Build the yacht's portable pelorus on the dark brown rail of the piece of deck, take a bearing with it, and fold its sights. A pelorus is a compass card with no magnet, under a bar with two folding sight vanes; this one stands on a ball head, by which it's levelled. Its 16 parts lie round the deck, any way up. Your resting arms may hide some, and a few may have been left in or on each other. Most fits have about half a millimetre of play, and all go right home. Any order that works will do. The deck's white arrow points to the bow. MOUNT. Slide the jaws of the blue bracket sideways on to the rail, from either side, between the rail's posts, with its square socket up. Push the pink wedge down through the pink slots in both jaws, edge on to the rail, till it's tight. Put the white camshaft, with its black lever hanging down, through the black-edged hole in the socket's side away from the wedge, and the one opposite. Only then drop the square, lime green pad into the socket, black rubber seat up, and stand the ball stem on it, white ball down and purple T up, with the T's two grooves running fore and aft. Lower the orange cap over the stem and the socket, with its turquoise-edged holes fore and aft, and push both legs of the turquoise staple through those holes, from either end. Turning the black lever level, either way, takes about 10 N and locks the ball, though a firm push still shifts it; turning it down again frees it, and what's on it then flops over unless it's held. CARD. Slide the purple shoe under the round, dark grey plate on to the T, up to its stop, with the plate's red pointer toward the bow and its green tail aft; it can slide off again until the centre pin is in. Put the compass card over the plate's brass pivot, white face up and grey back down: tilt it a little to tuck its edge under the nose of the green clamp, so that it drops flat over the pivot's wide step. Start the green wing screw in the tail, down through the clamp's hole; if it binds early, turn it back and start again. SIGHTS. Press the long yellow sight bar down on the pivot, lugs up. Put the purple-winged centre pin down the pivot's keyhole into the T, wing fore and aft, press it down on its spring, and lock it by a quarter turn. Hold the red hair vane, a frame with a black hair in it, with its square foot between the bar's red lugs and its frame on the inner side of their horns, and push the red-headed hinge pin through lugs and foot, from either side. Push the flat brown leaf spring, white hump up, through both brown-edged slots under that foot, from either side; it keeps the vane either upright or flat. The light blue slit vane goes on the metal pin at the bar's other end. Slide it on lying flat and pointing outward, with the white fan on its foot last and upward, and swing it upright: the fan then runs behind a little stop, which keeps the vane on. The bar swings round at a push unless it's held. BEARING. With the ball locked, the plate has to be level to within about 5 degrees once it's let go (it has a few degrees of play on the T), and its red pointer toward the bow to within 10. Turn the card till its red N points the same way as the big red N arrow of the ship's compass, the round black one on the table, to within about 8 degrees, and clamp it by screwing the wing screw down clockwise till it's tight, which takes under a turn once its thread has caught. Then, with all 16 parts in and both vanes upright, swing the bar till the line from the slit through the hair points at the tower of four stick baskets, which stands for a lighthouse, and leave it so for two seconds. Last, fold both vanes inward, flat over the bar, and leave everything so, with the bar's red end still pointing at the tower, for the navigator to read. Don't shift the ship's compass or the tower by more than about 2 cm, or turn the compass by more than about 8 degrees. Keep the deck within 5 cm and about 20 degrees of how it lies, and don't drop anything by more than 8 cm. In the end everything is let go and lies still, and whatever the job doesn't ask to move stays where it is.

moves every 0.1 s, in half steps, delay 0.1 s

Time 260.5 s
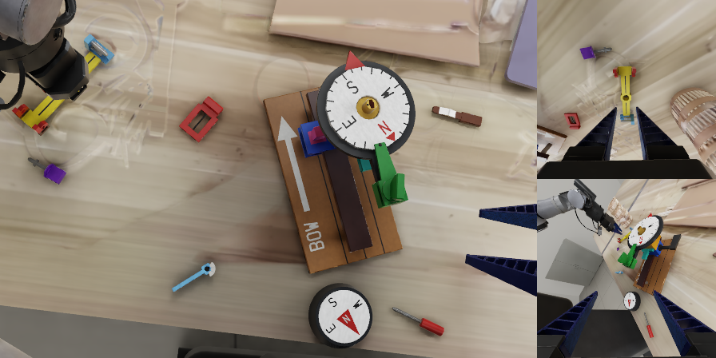C578 R574664263413544522549570552102e673600205 L459699313500600501423500563038e442591258

L502538499
L499532498
L497526499498500501500
L498520501
L498514501
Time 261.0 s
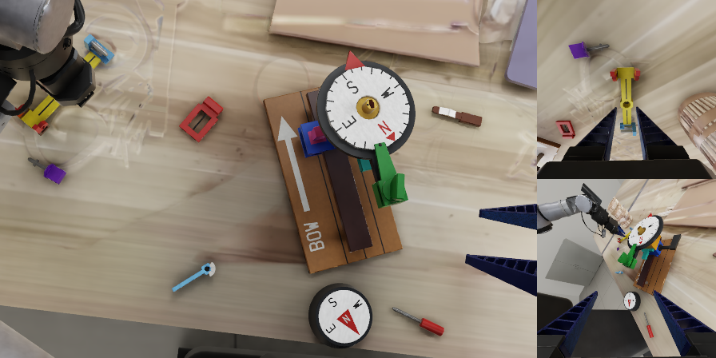C578 R574664263413544522549570552102e673600205 L460706313500600500423500563038e444596260

L497512499
L499512498
L499512498
L499510498
L497510499
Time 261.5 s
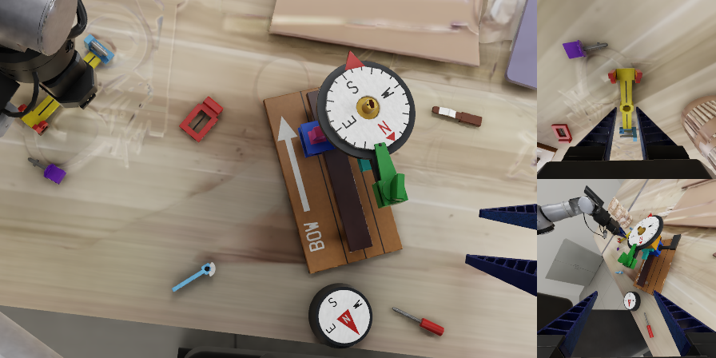C578 R574664263413544522549570552102e673600205 L460709313500600500422500563038e445598261

L498510501
L497508499501500502462
L499504498501500502462
L500500500500500500476
L502500499500500500476
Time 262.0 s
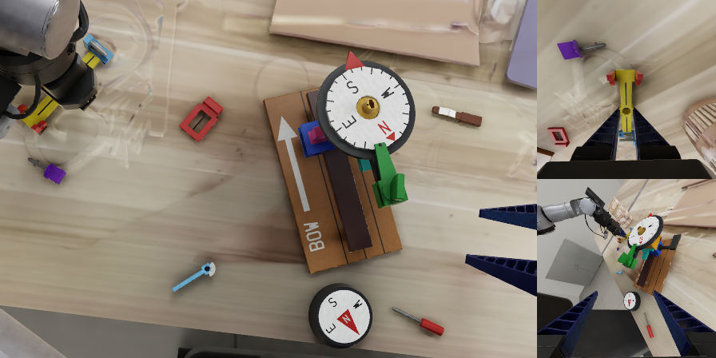C578 R574664263413544522549570552102e673600205 L459710313499600500422499563025e445598261

L499502498500500500476
L500500500
L500500500
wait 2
R494500522503526514500 L500480500
R490500545507550529500 L502460499
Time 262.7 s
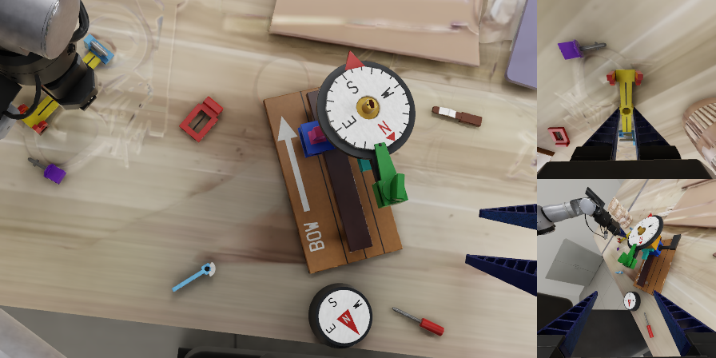C578 R574664264413542526549570551102e672602202 L459710313499600500422500563025e445598261

R489502548506560536500 L536436509500528496490
R494504554506562536500 L571424517499554492490
R497504531502536521500 L596422524500568489490
R504504509498512505500e465524466 L599428523500576489490
R505500502e483510483 L605436516502580488490
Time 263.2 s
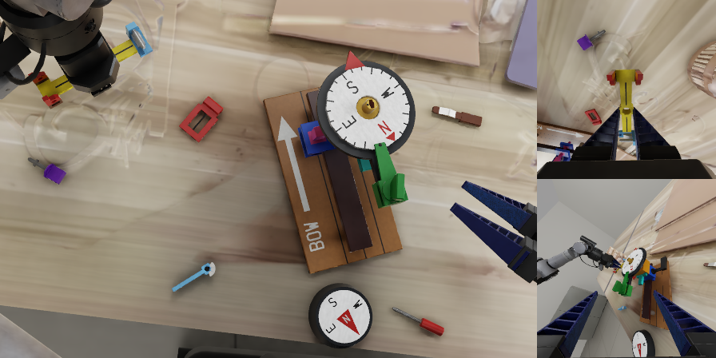C578 R571664274423520560548580535102e658619181 L473694315504600498453504588025e445591263

L604438513503578490490
L602442503503578492490
L601444499503580492490
L600448491504580494490
L599450489505578496490
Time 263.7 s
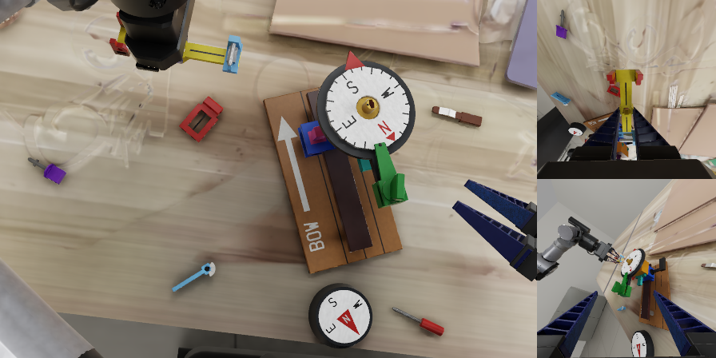C578 R572664274423520561549580535102e657620179 L498680316509599494525503597025e453589271

Re490508491 L597452485506580498490
Re488508492 L595452486506580498490
L595456480506580498490e558504533
L596458475506578500490e565504533
L596462466505578502490
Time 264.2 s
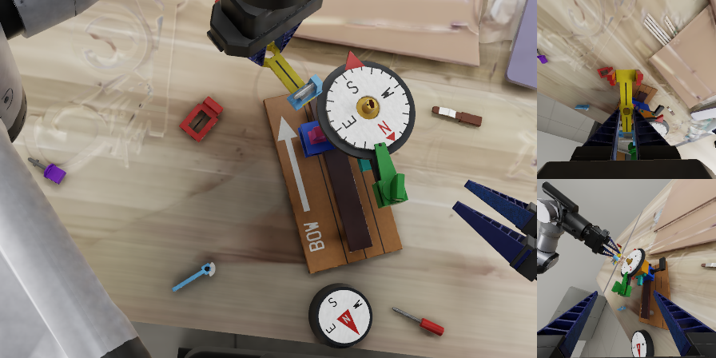C578 R572664274423520561549580535102e656621179 L523669311506600492583499555025e467588279

L595464462506580504490
L593468457507580506490
L592470455507580506490
L565496468506556504490
L534520482503530503490
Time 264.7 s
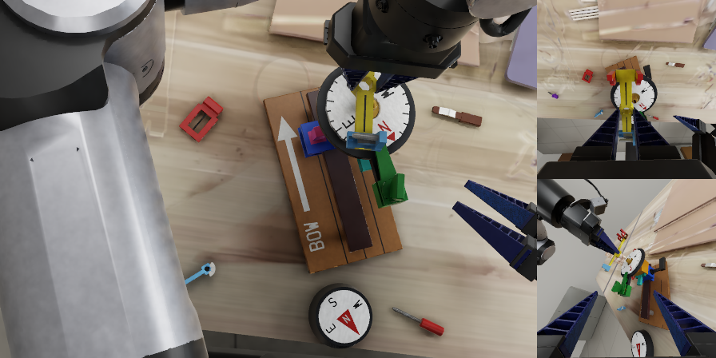C578 R572664274423520561549580535102e655621178 L546661300498600495599501489025e486586286

L510528492501512502490
L504524499
L499514503e500496500
L500506500e501490502
hold
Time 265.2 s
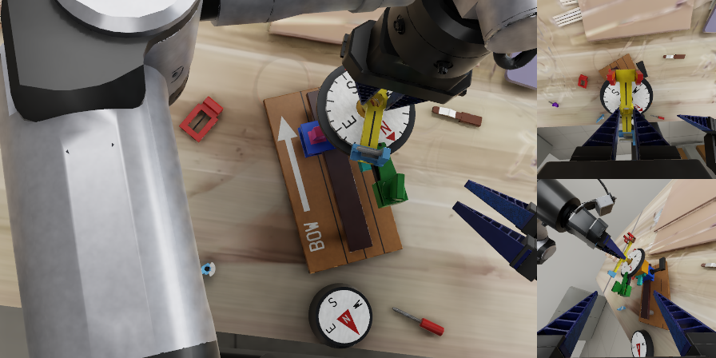C578 R572664274423520561549580535102e655621178 L549666298497600496598502479025e491588286

hold
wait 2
L501502502
L501508502501500502490
L500510500
L500508500
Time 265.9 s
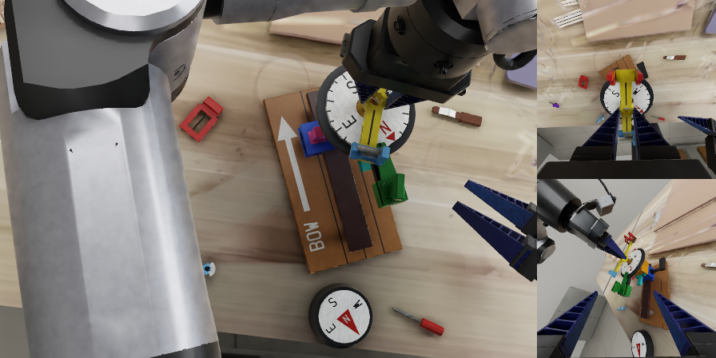C578 R572664274423520561549580535102e655621178 L549667299496600497598503479025e491587286

L500508500
L500508500
L498510501
L498512501
L500512500
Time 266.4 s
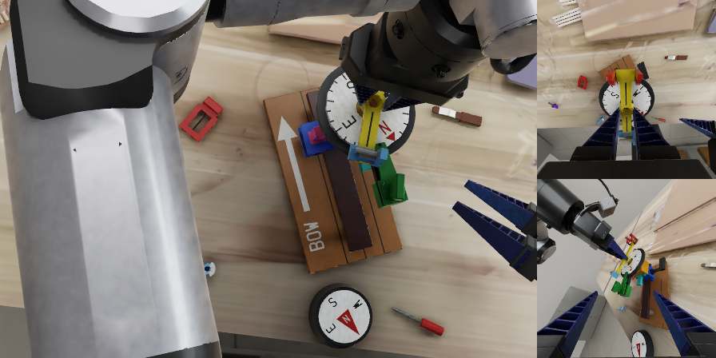C578 R572664274423520561549580535102e655621178 L549669299496600497598503479025e491588286

L500512500
L500510500
L500510500
L500508500
L500508500
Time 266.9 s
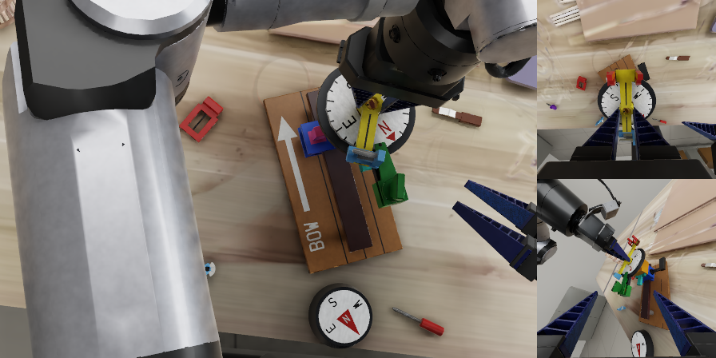C578 R572664274423520561549580535102e655621178 L549671299496600497598503480025e492589286

L500506500
L500506500
L500500500
hold
hold
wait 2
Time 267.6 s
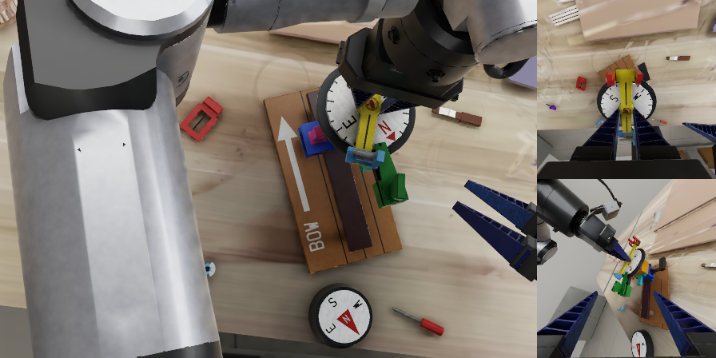C578 R572664274423520561549580535102e655621178 L549671299496600497598503480025e492590286

L500500500500500500514
L500500500500500500509
L500500500500500500508
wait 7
L500500500500500500494
L500500500500500500494
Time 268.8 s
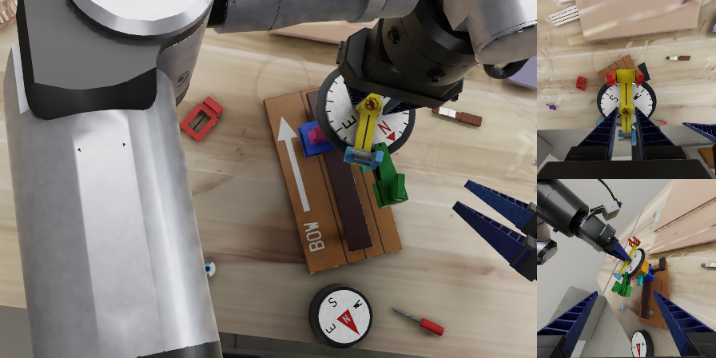C578 R572664274423520561549580535102e655621178 L549671299496600497598503480033e492590286

L500500500500500500488
L500500500500500500488
L500500500500500500488
L500500500500500500494
L500500500500500500494
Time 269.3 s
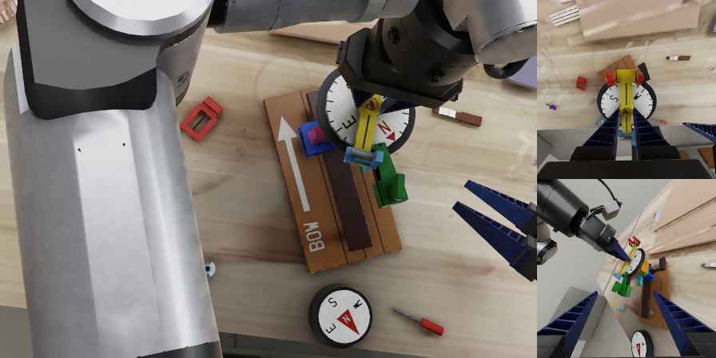C578 R572664274423520561549580535102e655621178 L549671299496600497598503480025e492590286

L500500500500500500494
L500500500500500500504
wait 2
L500500504
L498500507
L498500507
L500500500
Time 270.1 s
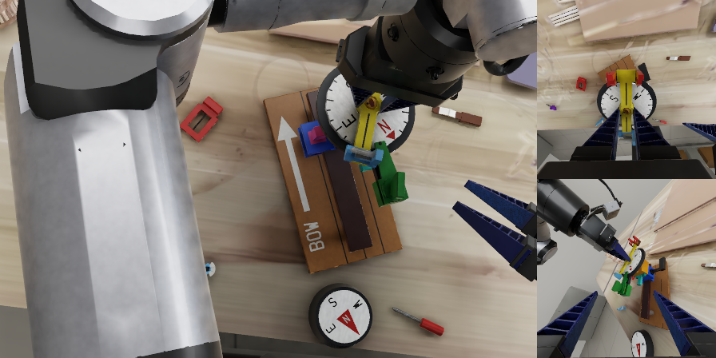C578 R572664274423520561549580535102e655621178 L549671299496600496598503479025e492590286

hold
hold
hold
hold
L500500500500500500514
L500500500500500500508
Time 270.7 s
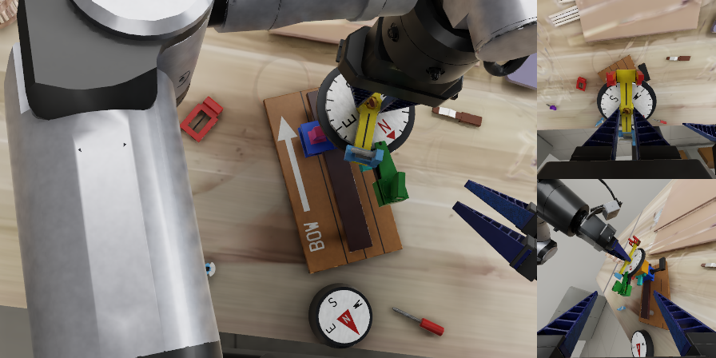C578 R572664274423520561549580535102e655621178 L549671299496600497598503479027e492590286

hold
hold
hold
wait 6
L501478502
L499458503
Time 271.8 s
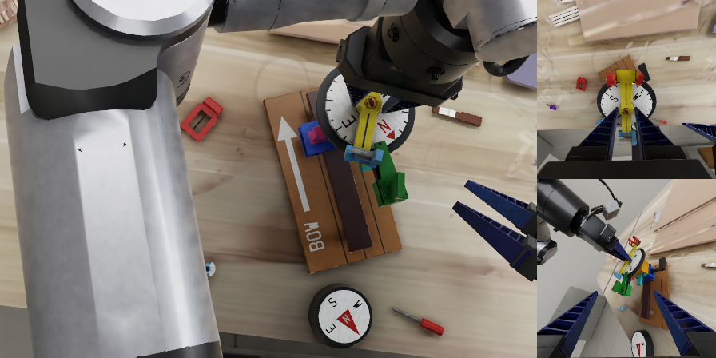C578 R572664274423520561549580535102e655621178 L549671299496600497598503479033e490589286

L459446495505482502500
L417446486508466503500
L388462478510460504500
L381478472513456506500
L377502471513456506500
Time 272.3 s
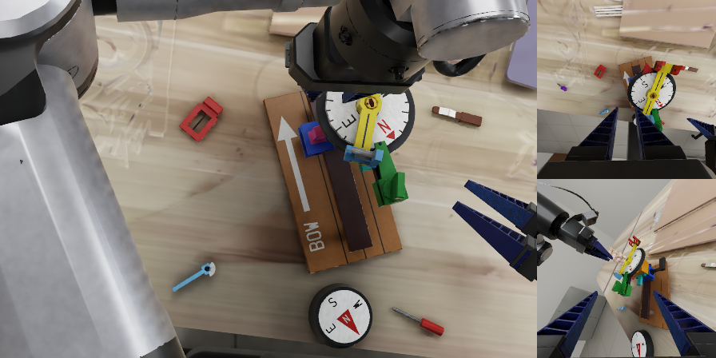C578 R572664274423520561549580535102e655621178 L531660297493600502600507506033e474581282

L379516472512456504500
L379532471510456504500
L381540470511456506500
L384550468509458507500
L387554470509458505500
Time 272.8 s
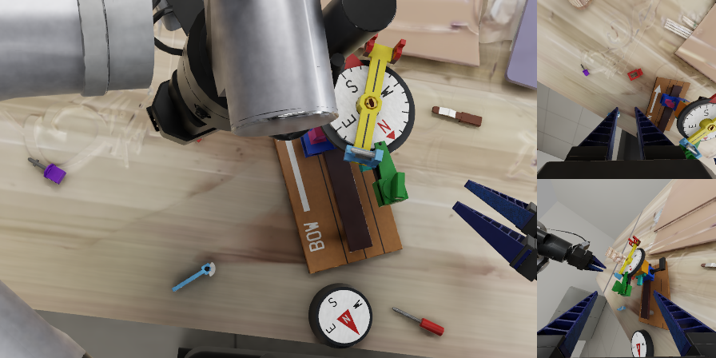C578 R572664274423520561549580535102e655621178 L500665291486598510588507547033e450578268

L390564473509458505500
L394572471509460505500
L402582470508464503500
L405588473506466504500
L416582477504470505500
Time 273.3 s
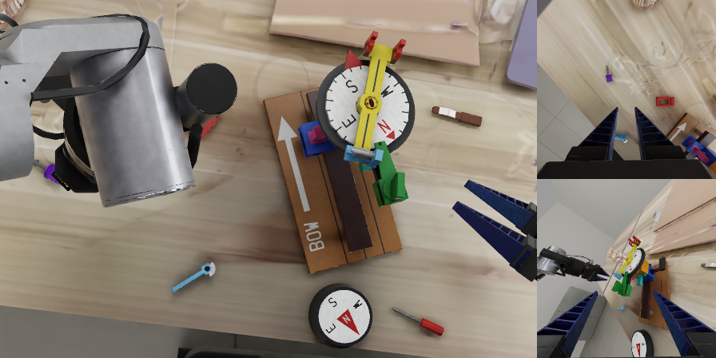C578 R572664274423520561549580535102e655621178 L474683286479597514566504575033e438578254

L426572482506474504500
L447552485503480503500
L460540486501484502500
L480520497503492501500
L490508496
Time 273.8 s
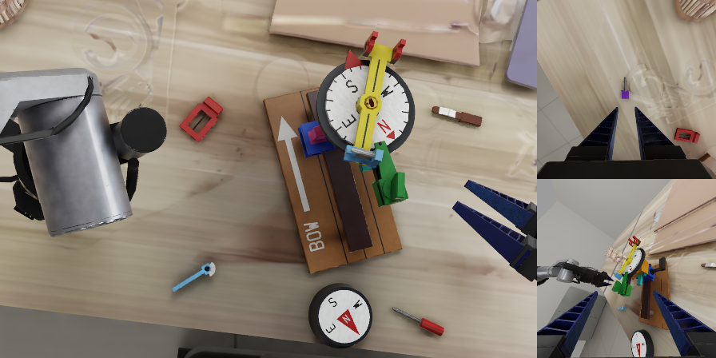C578 R572664274423520561549580535102e655621178 L460697283474596513551502586033e436583250

hold
hold
hold
L498516501497500497500
L494530502494502496500
L491520504
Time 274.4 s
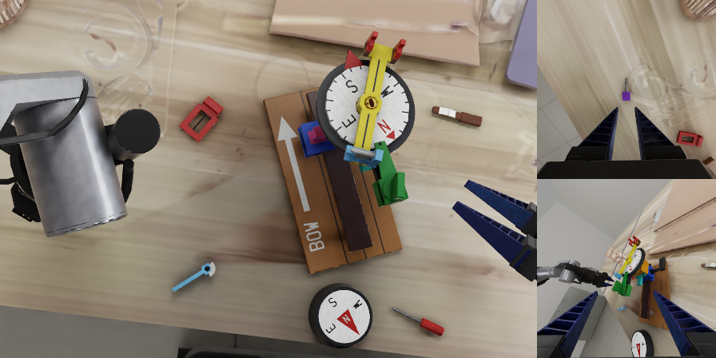C578 R572664274423520561549580535102e655621178 L459700283475596512551502586033e436584250

L493518503
L494522502
L494524500497500499500
L493518503
L494512502
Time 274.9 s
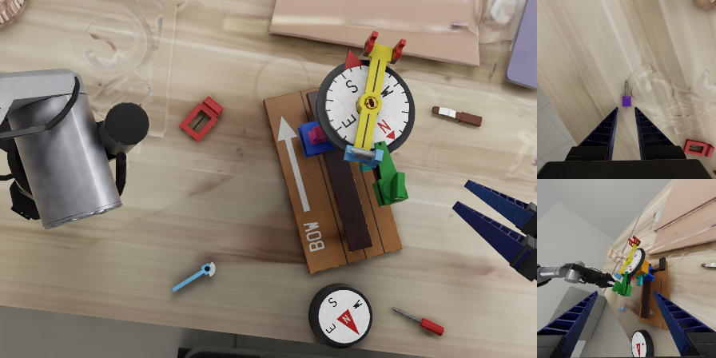C578 R572664274423520561549580535102e655621178 L458705283476597511551503586033e437587252

L496510500
L496510501
L496512501
L496508501
L496508501
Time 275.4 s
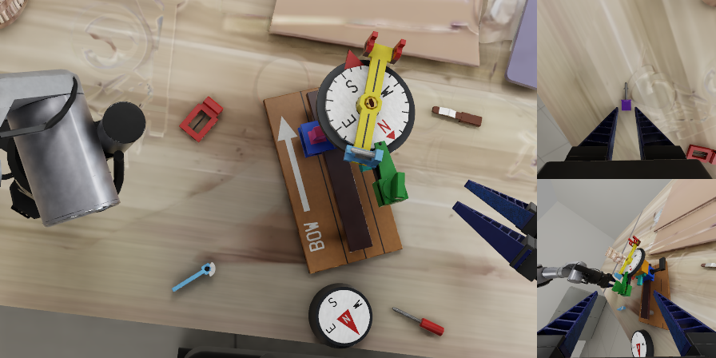C578 R572664274423520561549580535102e655621178 L458707284476597511551503586033e437589252

L496508501
L497506499500500500467
L498502501500500500467
L498502501500500500481
L498502501500500500484
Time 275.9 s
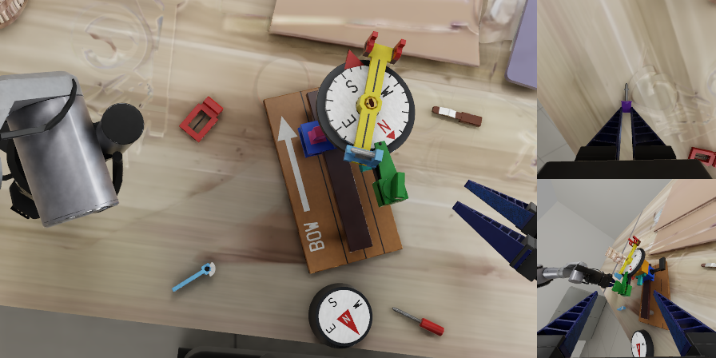C578 R572664274423520561549580535102e655621178 L457708284476597511551503586017e437589252

L498502501500500500484
L498500501500500500484
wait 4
L500480500
L500458500
L538434509499494486490
L572420514496486474490
L596418526498482467490
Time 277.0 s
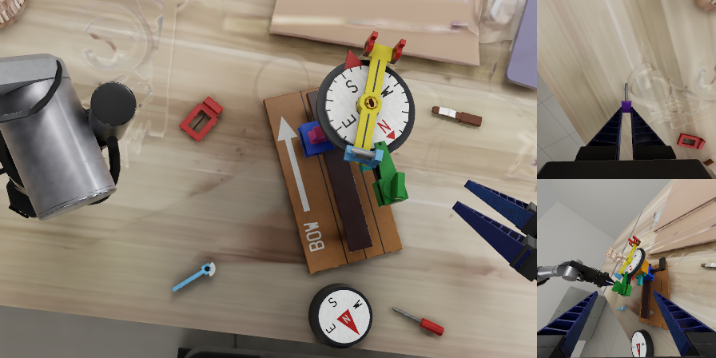C578 R572664274423520561549580535102e655621178 L461699283482598507547502588017e436583250

L605422525496480463490
L607424524495480461490
L605426525497480460490
L607430526497480460490
L608432524495478461490
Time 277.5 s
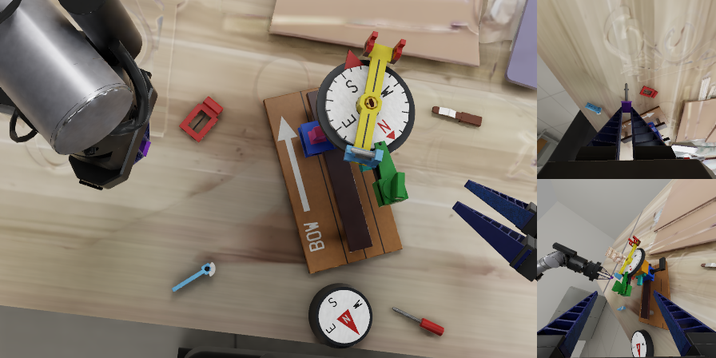C578 R572664274423520561549580535102e655621178 L488680288516599502528494596017e436575249

L609434526495478461490
L610436523495478459490
L612438522495478459490
L610440523495476459490
L613444520494476457490
